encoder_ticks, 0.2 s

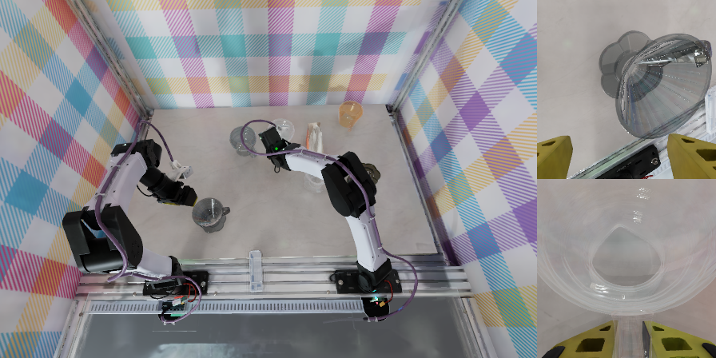R joints 36 128 92 -14 29 31, 497 -42 50, 73 -6 -68, -9 -100 -1, 14. L joints 8 87 68 -80 21 26, 226 275 125, -11 -37 -92, -25 -89 38, 59. Camera -108 1 854, 50 1 -87, -1 -100 -1
2461,3502,3092,1891,2374,2405,14,2133,3036,2823,1132,2285,2340,59

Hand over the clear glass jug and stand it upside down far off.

2462,3508,3094,1861,2368,2413,46,2123,3036,2793,1172,2293,2324,58
